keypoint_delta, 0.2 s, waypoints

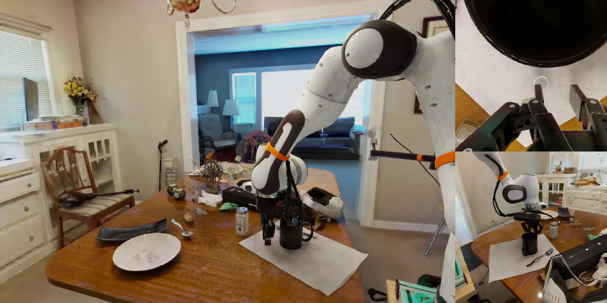R 134 482 822, 1 100 1, 4 1 -100, 34. Camera 519, 0 19 98, 100 1 0

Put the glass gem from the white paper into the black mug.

R503509511496501493496500502
